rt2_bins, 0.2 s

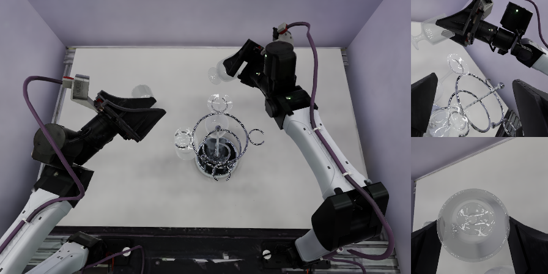R 515 -117 244, 85 33 -40, 3 -80 -60, 69. L 327 91 352, 68 -72 14, -59 -42 69, 86. Camera 71 -37 850, 35 2 -94, 2 -100 -1

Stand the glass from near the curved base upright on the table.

0 134 116 113 100 130 135 109 121 130 120 147 111 115 1
